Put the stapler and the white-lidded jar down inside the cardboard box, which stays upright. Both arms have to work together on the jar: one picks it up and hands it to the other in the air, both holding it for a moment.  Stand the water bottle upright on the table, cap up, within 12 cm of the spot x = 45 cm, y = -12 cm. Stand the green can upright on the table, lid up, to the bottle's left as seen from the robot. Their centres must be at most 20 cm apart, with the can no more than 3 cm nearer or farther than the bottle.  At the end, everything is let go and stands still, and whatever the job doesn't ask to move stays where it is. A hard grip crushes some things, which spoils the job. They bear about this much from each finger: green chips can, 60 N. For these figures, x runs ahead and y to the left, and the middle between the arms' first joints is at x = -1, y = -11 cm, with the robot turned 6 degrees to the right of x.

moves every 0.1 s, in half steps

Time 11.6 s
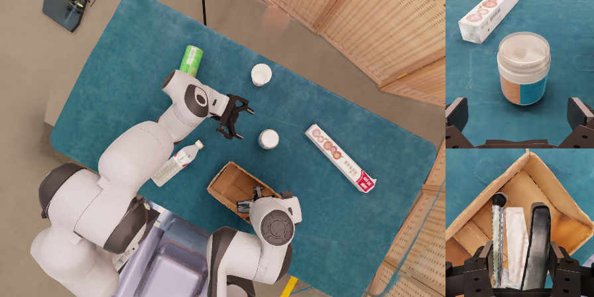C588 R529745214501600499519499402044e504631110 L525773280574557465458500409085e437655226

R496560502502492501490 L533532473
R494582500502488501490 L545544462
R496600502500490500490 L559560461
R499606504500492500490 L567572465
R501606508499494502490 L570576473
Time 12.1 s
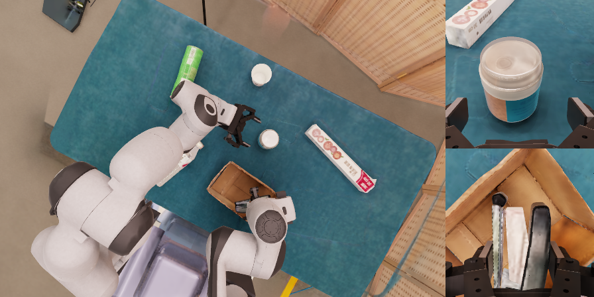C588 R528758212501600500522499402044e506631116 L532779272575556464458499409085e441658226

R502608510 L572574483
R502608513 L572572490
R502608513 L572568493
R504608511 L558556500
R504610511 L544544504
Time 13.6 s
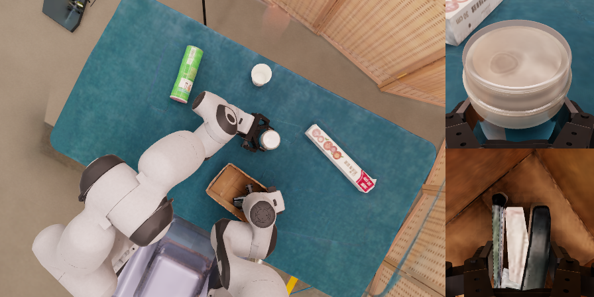C588 R528793212500600499524499403044e516638148 L546791268574557465457500409066e449667228

R505494515503502500522 L498420499500504500460
R505486512502500501522 L495396496499504502460
R505444510500500500514 L470376477497508503490
R503402505500500500505 L443364453496510505490
R503364500 L415362430493512505490
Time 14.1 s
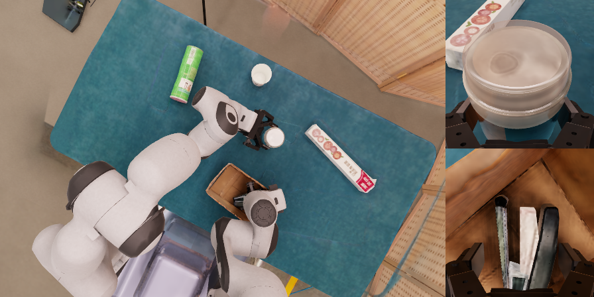C588 R529787215501600500524499403065e515636144 L546777268574558466456504410066e445660224

R501384496 L420394437492510503490
R499376492 L408396432492510503490
R497388485 L416414438492510503490
R496390483499500504500 L420422442492510503490
R496392486 L428426446493508505490
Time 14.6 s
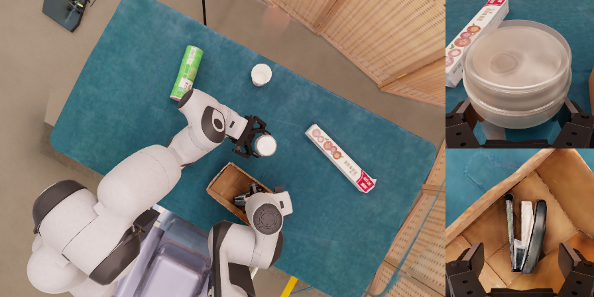C588 R529765215503600501522500403065e509631125 L537763261573557463452504412066e436648216

R493394489499512504500 L443444456493506505490
R493394489498522506500 L456458465492506503490
R493402505498534506521 L465470473492504503490
R495408522498540506521 L470478480492504503490
R492430549497542503517 L473480482492504503490
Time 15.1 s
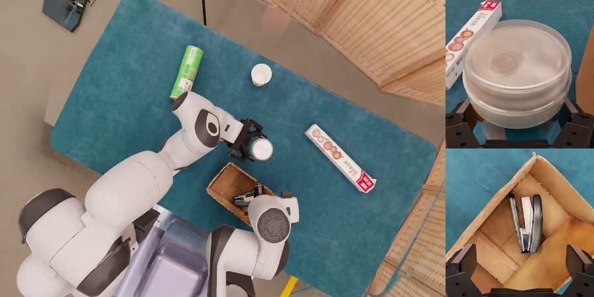C588 R530747217502600501506501400081e505631113 L533759258572558462451504413066e432644212

R491450569496542505508 L475478484492504503490
R491468584495542506500 L478478486493504502490
R492482596495540506500 L484482491
R495492601493540508500 L492490493
R497494605492540506500 L498498496
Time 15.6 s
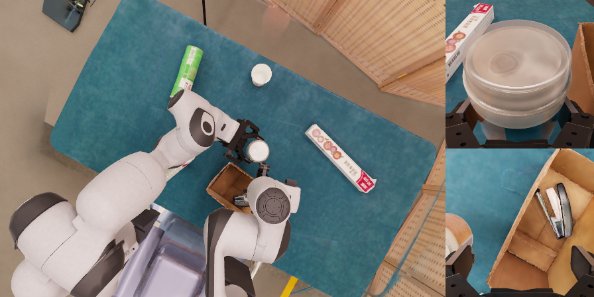C588 R528739231502600503480504402085e506631120 L530756256571557459449500414066e430643211

R498494604492538506500 L503504497
R499494599492536506500 L503506500
R500494589493530505500 L504504501
R501496575492526503500 L506504502
R501500554492518503500 L506504502
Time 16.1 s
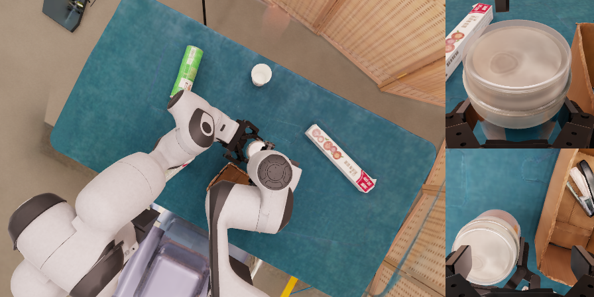C588 R528736247501600502461503408085e510633133 L530756256571557458449500414066e430642211

R501500545492514503500 L506504502
R499502538495512503500 L506504502
R500500534495512503500 L506504502
R498502530495510503500 L506504502
R498502527493508502500 L506504502
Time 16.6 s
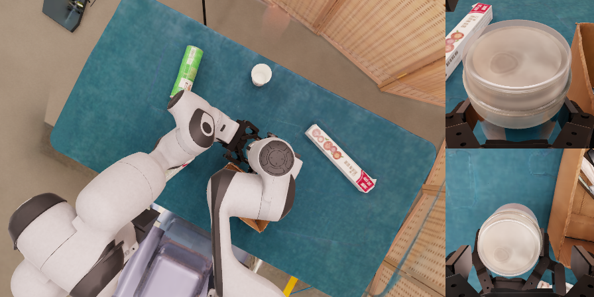C588 R528735253501600502453502412085e512634139 L530756256571557458449500414066e430642211

R496502526493508502500 L505502504
R496502526493508502500 L505502504
R495502525495506503500 L503500503
R496504517495504503500
R495506512495502503500
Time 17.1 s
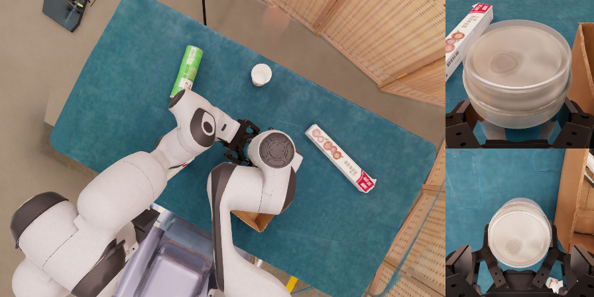C588 R528735256501600502449502414085e513635141 L530756256571557458449500414066e430643211

R495508506495500503500
R495506506495500503500
R495506503495500503500
R496506505
R499504504
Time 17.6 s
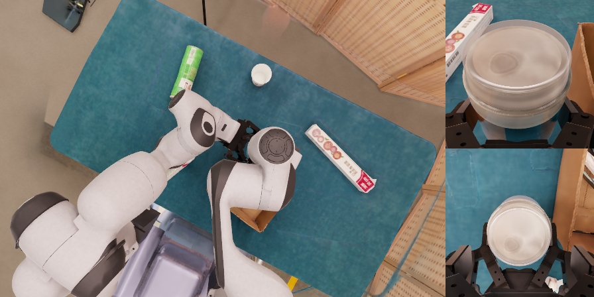C588 R528735257500600500449500414085e514636143 L530756256571557458449500414066e430643211

hold
hold
hold
hold
R497498497
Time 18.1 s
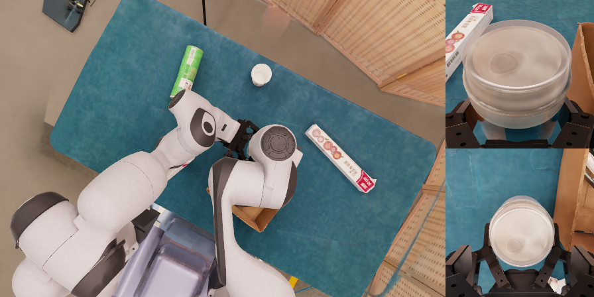C588 R528736257500600499449499414085e514636144 L530756256571557458449500414066e430643211

R497500497
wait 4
R508520494
R516542490
R515562492
R511576496
R507568501
R506554502
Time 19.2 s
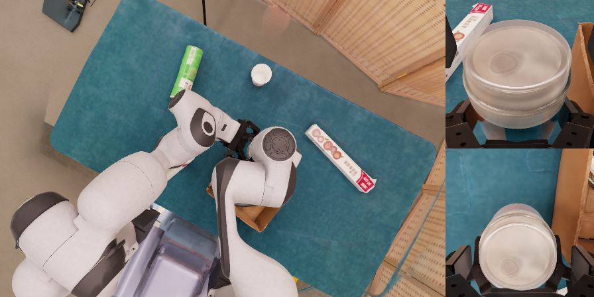C588 R529745256499600497448497414085e515637146 L530756256571557458449500414066e430643211

R505532504
R507516504505498497500
R507508504505498497500
R507506504505498497500
R507506504504498495460
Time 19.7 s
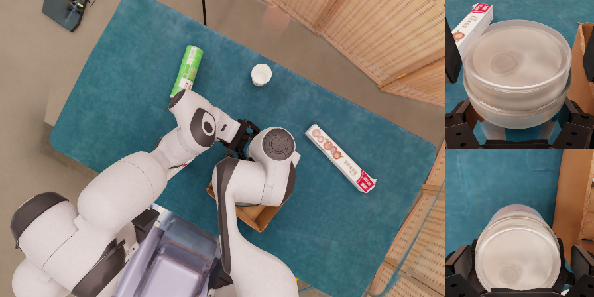C588 R529747256498600497448497414083e516638148 L530756256571557458449500414066e430643211

R507508504504498495460
R507508501504498495460
R504506498503498497460
R503506497501498498460
R503504497501498498460
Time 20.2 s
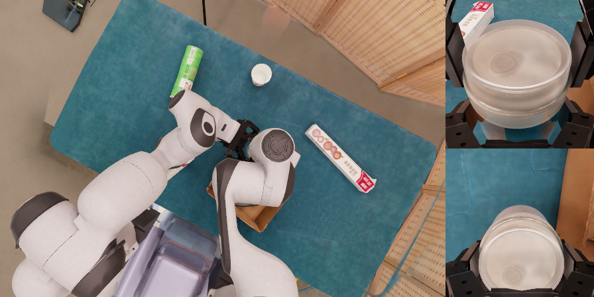C588 R529747256499600499449499414066e516638148 L530757256571558459449500414066e430643211

R505504497500498497460 L500496497
R505502497 L501496498
R505502497 L501496498
R504502498 L501496498
R504502498 L500496500500500500519
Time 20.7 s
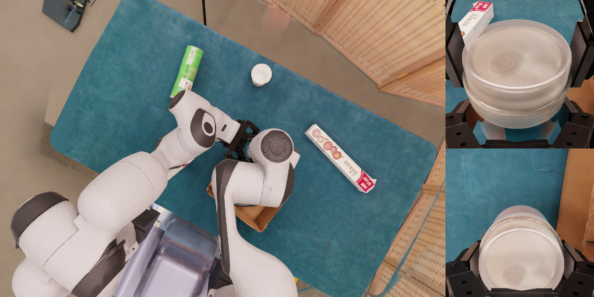C588 R529748256500600499449499414066e516638147 L530757256571558459449500414066e430643211

R504502498 L499494502500500500519
R504502498 L499494502500500500519
L497498500500500500512
R497474495502492504490 L477490512
R500454487502482504490 L456482520
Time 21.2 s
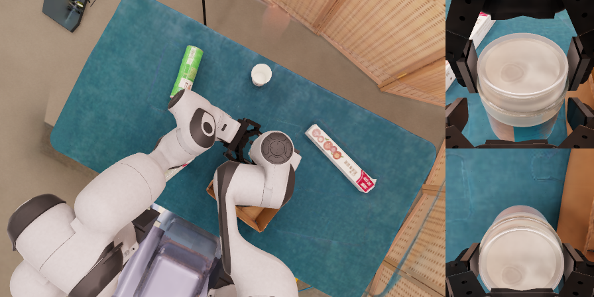C588 R531749255502600499452499412066e516637147 L530754257571557459449502414085e429642210

R491446477502468504490 L433478538502504504500
R483442464502458504490 L417478550506510508500
R472446452499452504490 L414494558515518510500
R462450446496450505490 L418512562522524514500
R459454444496450505490 L427528564528530516500
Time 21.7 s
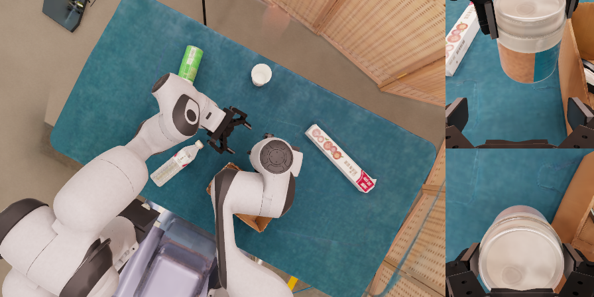C588 R531743251503600500479501402066e513635141 L517751266565564459442507419085e425640210

R456456444498448506490 L434538567531534516500
R457460442498448506490 L439544571534538516500
R459462441498448506490 L441550575534540516500
R459464441496448505490 L441554578535540517500
R459468441496448505490 L441556581535540517500
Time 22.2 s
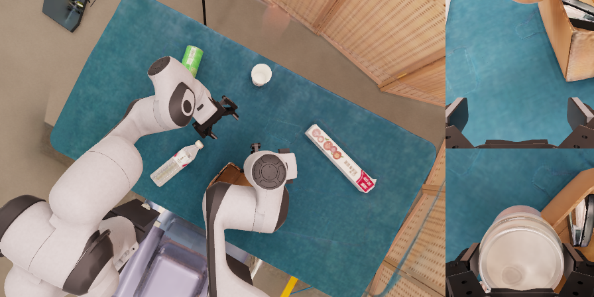C588 R526739244503600501513500401066e510633132 L504755277550578462424518437085e424641213

R457470439496448505490 L442556582535540517500
R457474439498448506490 L443556585538538517500
R465478452498464506490 L461546567528526513500
R467480453498466506490 L465544562526524512500
R470482456498468506490 L468542559526524512500
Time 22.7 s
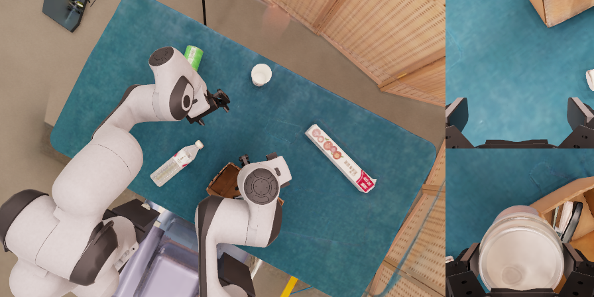C588 R522737236503600501541499409066e507631125 L495760286537587468412521457085e425643215

R470482458498468506490 L466542561526524512500
R473482467498478506490 L475536550521518510500
R476482469498482506490 L478534547518514510500
R478482473498484506490 L479534543516514509500
R478482473498486506490 L479532543516512509500
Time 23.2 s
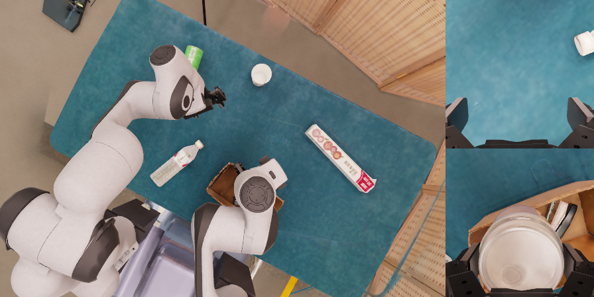C588 R521737232503600500555498416066e505631122 L491763291530592474407522469085e426643216

R478482476498488506490 L480532541516512509500
R478482476499490507490 L482530540515510507500
R478482476499490507490 L484530537515510507500
R480482477499490507490 L484530537513510509500
R479482479498490506490 L484530534512510508500
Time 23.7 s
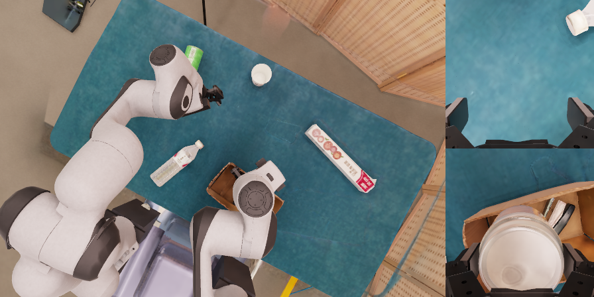C588 R520737230503600500561498421066e505631120 L488764295527594478405522476085e426644217

R480482483498494506490 L488528529510506506500
R480482486498498506490 L492526525509504505500
R482482487498500506490 L495524522506502505500
R484482488498500506490 L496522520506502505500
R485482487498500506490 L494522519506502505500
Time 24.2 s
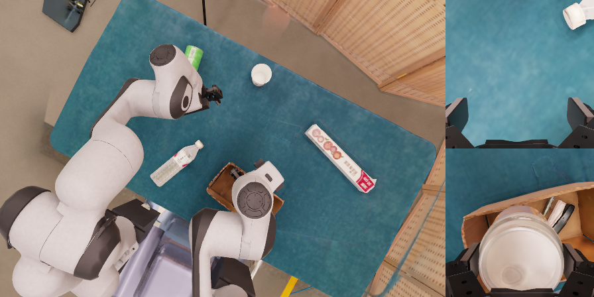C588 R519737230503600500563498422066e504631119 L488765296526594479405522478085e426644217

R485482487498502506490 L494522519506502505500
R487484491 L496520517503502505500
R491488495 L500514513
R494494498 L502508510
L503502505
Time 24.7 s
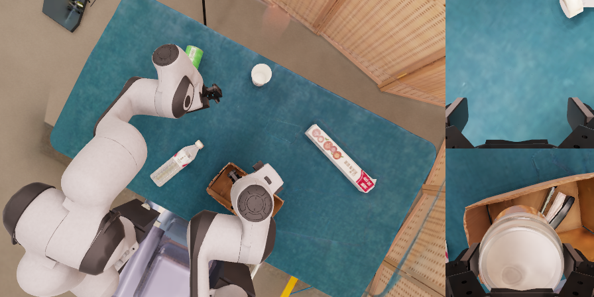C588 R517735228501600500562499422066e504631117 L487768298524595481404520479085e428645218

L503498503
R500504503 L500496500
R500504503 L498496499
R500504503 L497498497
R500502503 L498498496
R500502503 L498498496
R500502503 L498498496
R500502503 L498498496
R500502503 L498498496
R500502503 L498498496
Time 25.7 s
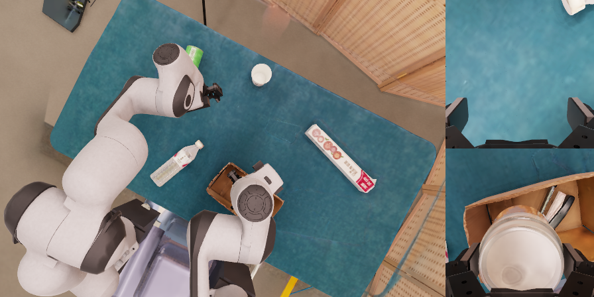C588 R517735228501600499562499422066e504631117 L487768299524595481404520479085e428646219

L498498496
L498498496
L498498496
L498498496
R502498504 L498498496
R502528501 L487504510507506504500
R500558500503502500490 L474512525515514505500
R500578497 L466516534519518506500
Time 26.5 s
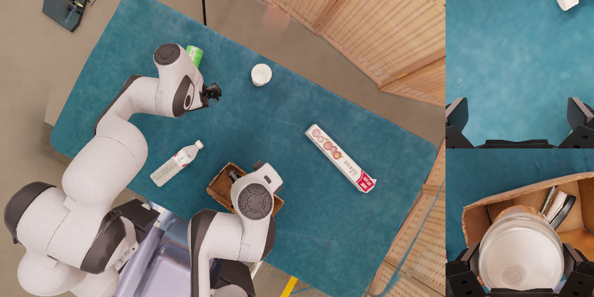C588 R517738228500600499562499422066e504631119 L485768300521596483403518483085e428646219

R500598497 L462520544525522505500
R498606496 L460524550526526507500
R498602496 L460526550528526508500
R500602497 L460530553528528508500
R500602497 L460532556529528506500
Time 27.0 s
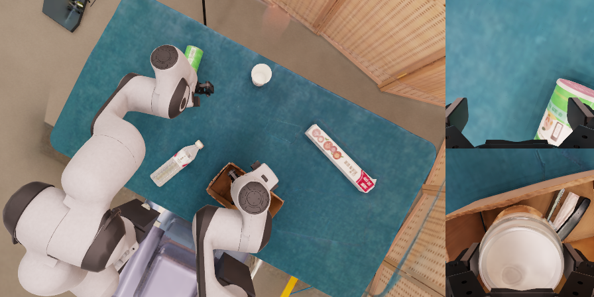C588 R517756228499600499562500422066e507632128 L477771307514599494401514499085e428646219

R501598498 L462532554529528506500
R501600498 L459534557528530508500
R501600498 L456534557529530509500
R501590498 L462530554528528508500
R501576498 L463530552528528508500
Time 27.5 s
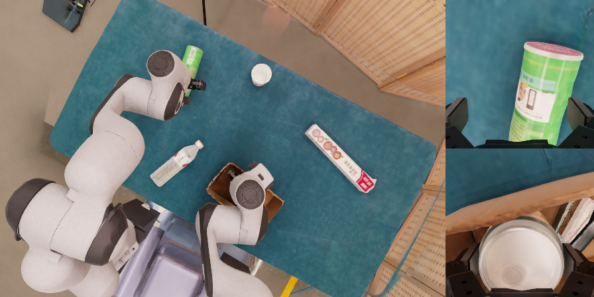C588 R517774228499600499562500422066e511634140 L470775316509599508402507517085e428647221

R503560500 L461530551528528508500
R504538501 L467526545523524507500
R506520500 L473522538519520506500
R507506501 L484516528513512503500
R507500501 L492512519509508502500
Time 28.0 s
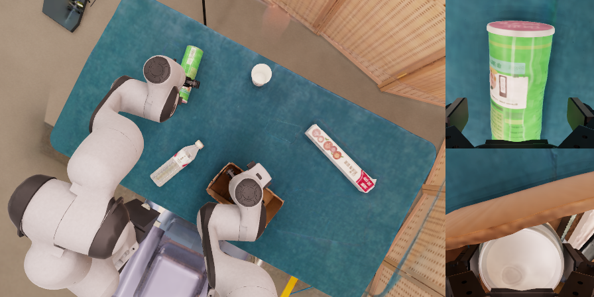C588 R516780227499600498562499422066e513636145 L465778322506598517404501528085e429649223

R507498501 L497508516507506501500
R507498501 L498508514506506500500
R506500500503502497514 L497508513506506500500
R504502495501502498513 L498508511506504500500
R500474494500500500513 L498508509
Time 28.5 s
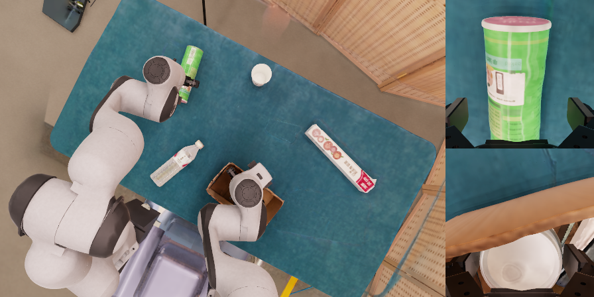C588 R517779228500600500561500421076e513636144 L464778323506598519405500530085e429649224

R498444493500500500507 L499506504
R497422492 L500504503
R495402488
R493390486
R492390485
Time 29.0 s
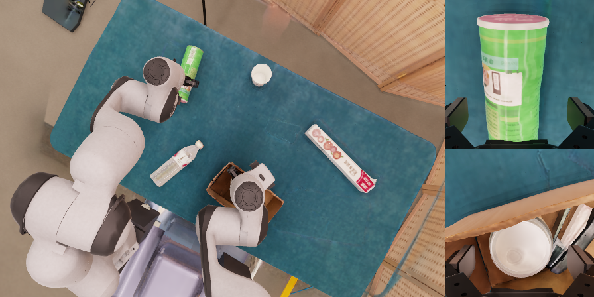C588 R518767229502600502560500420079e510633136 L464779323506598520405500530085e429650224

R489390488493496508500
R485392490490496512500
R481398492488496514500
R458418509486496517506
R435440523486494520506
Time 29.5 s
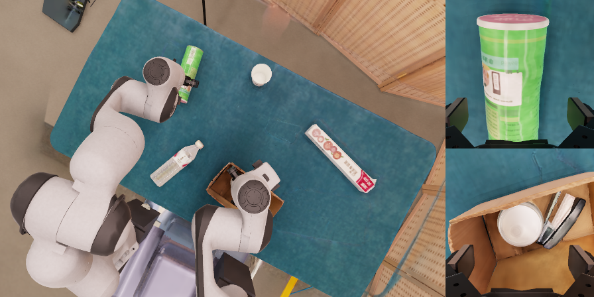C588 R517749229500600498560499420083e506631126 L464779323506598520405500530085e429650224

R421460530486494520500
R405482540486492520500
R397496546485494521500
R395506549483496520500
R395516552483498520500
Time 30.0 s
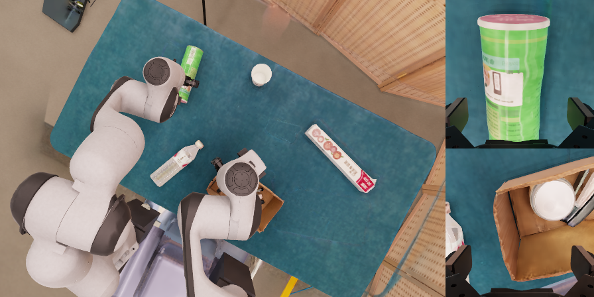C588 R504745236493600494562500421085e507632131 L464779323506598520405500530085e429650224

R395520555483498520500
R398522552482498521500
R399532550482498521500
R403542549482498521500
R407550547482498521500
